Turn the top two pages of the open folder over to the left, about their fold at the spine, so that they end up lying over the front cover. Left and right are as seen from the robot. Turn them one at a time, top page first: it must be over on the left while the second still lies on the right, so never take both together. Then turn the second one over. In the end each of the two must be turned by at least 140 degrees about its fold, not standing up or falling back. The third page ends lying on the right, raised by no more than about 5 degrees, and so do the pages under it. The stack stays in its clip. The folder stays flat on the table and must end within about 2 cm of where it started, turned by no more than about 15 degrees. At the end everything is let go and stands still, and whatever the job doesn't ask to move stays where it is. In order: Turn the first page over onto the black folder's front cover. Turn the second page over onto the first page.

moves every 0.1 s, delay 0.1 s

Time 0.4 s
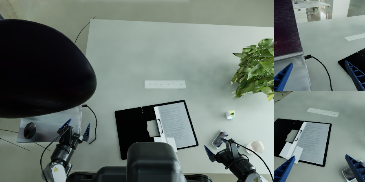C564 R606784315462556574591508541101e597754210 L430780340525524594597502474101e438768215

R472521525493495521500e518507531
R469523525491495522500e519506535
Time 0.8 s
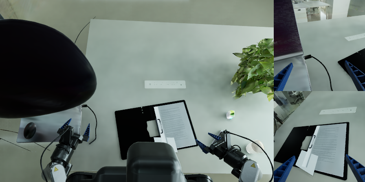C564 R595793325441548565581540543101e605757223 L430780340525524594597502474101e438768215

R476530520483497518500e519499544
R482531516481498515500e517495544
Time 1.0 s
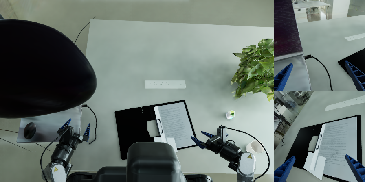C564 R589799329433546558572556540101e609757231 L430780340525524594597502474101e438768215

R492532513480499512500e516492544
R502531511479501508500e515488543
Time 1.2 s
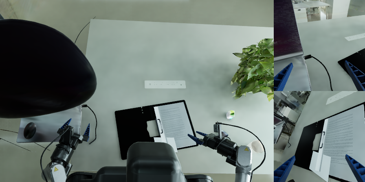C564 R587806332427545551565569532101e613756240 L430780340525524594597502474101e438768215

R514529510479504504500e513485540
R525526508481506500500e511483536
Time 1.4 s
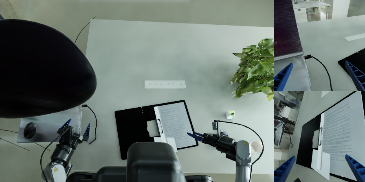C564 R589814334425549544561578516101e616752250 L430780340525524594597502474101e438768215

R534521507482508497500e510482532
R540516506484509496500e508482528
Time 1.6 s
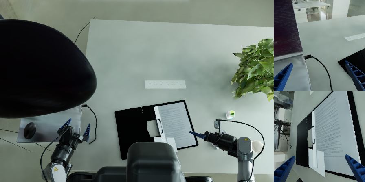C564 R595819335428556541562579501101e619749257 L430780340525524594597502474101e438768215

R543510507488510495500e506482525
R542506505490509494500e505484519
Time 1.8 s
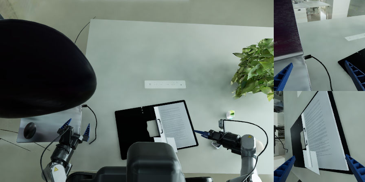C564 R602820336432560541563577492101e620746260 L430780340525524594597502474101e438768215

R538502503492508494500e504486515
R528499503495506496500e503489510
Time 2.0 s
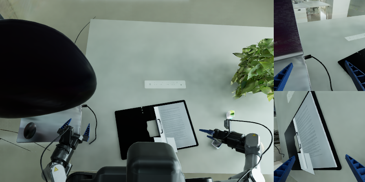C564 R610822336437566541565574482101e621743264 L430780340525524594597502474101e438768215

R518499502497504498500e501494507
R507500501e500498503
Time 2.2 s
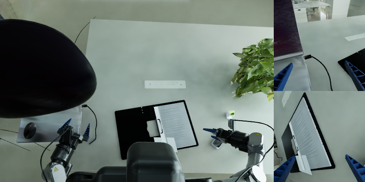C564 R616821337440569541566571477101e621741266 L430780340525524594597502474101e438768215

hold
hold
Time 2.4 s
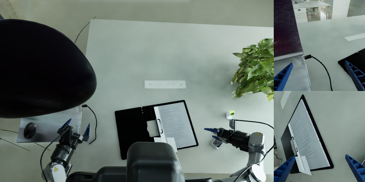C564 R617821337440569541566571476101e621741267 L430780340525524594597502474101e438768215

hold
hold
R496504499500500500460
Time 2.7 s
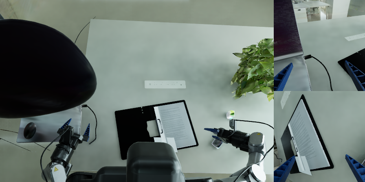C564 R617821337440569541566571476101e621741267 L430780340525524594597502474101e438768215

R494508498500500500460
R492510497500500500460
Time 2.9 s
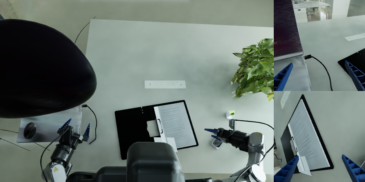C564 R616822337441569541566571476077e621741266 L430780340525524594597502474101e438768215

R495506498500500500460
R495506498500500500460
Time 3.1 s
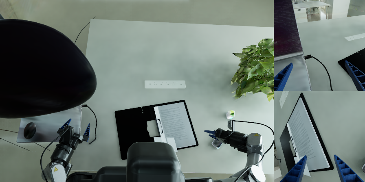C564 R614824336441569541566571477038e621742265 L430780340525524594597502474101e438768215

R495507499500500500461
R494508498500500500477
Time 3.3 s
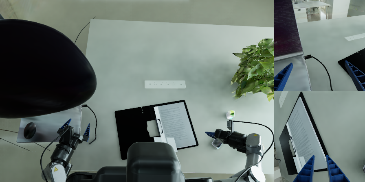C564 R614825336441569541566571477005e621743265 L430780340525524594597502474101e438768215

R495507499500500500495
R495507498
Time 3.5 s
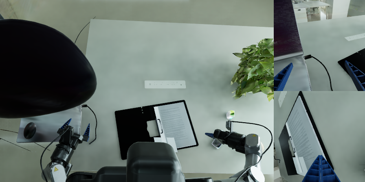C564 R613826336441569542566571477000e621743265 L430780340525524594597502474101e438768215

R496506499
R496506499
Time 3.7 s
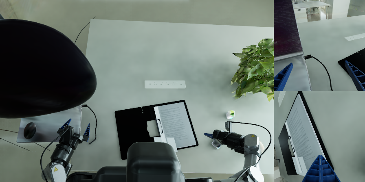C564 R612828336440569541566571477000e620744265 L430780340525524594597502474101e438768215

R496505499
R496505498
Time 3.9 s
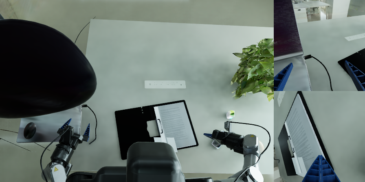C564 R611828336441569542566571477000e620744265 L430780340525524594597502474101e438768215

R498504499
R498504499
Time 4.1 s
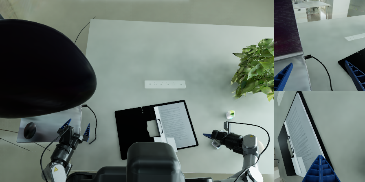C564 R611829336441569542566571477000e620745265 L430780340525524594597502474101e438768215

R497503499
R497504499
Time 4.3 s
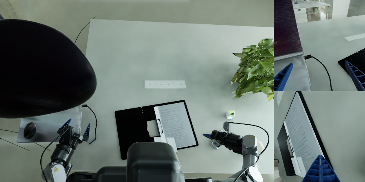C564 R611829336441569542566571477000e620745265 L430780340525524594597502474101e438768215

R497504498
R497504499
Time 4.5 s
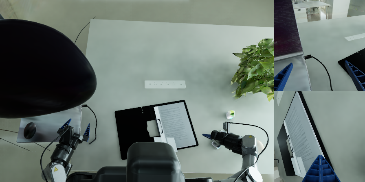C564 R610830336441569542566571477000e620745264 L430780340525524594597502474101e438768215

R497504499
R497504499
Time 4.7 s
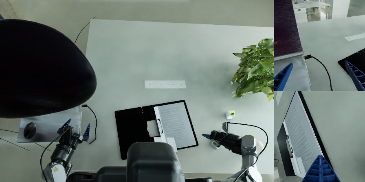C564 R609831336441569542566571477000e619746264 L430780340525524594597502474101e438768215

R497504499
R498504499
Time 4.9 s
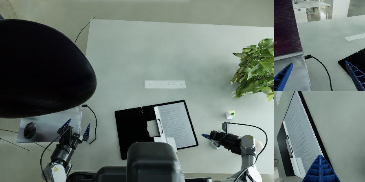C564 R609831336441569542566571477000e619746264 L430780340525524594597502474101e438768215

R497504498
R498504499
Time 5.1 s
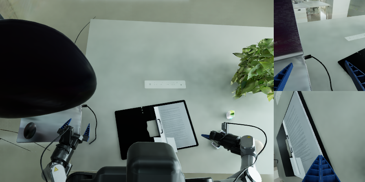C564 R609832336441569542566571477000e619746264 L430780340525524594597502474101e438768215

R498502499
hold
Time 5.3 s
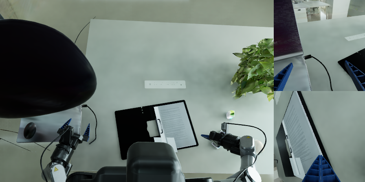C564 R608832336440569541566571477000e619746264 L430780340525524594597502474101e438768215

hold
hold
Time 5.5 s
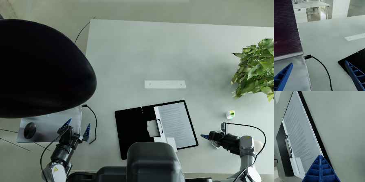C564 R608832335440569541566571477000e619746264 L430780340525524594597502474101e438768215

hold
R498505499
R495508499
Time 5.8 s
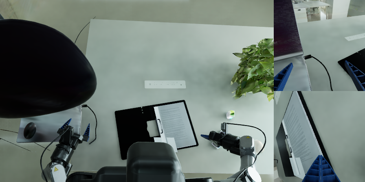C564 R608832335441569541566571477000e619747264 L430780340525524594597502474101e438768215

R493509498
R494508498
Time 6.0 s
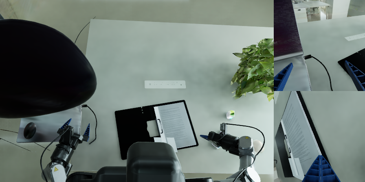C564 R607834335441569542566571477000e618748264 L430780340525524594597502474101e438768215

R494508498
R494508498
